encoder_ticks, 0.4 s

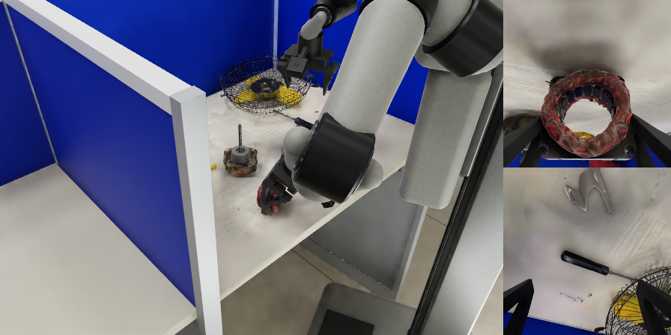R joints -55 72 -75 -141 -7 57 -58, 307 -170 172, 0 0 -100, 100 4 0, 89. L joints -32 62 -89 -131 -104 0 -61, 283 89 51, 50 -2 -86, 2 100 -1, 70. Camera 0 807 715, 33 -71 -62, -91 -42 0
1424,2867,1190,447,1971,2701,1390,89,1684,2753,1039,562,860,2053,1356,70

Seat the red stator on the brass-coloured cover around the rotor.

1425,2866,1187,444,1970,2706,1394,89,1669,2762,1046,533,907,2049,1329,29
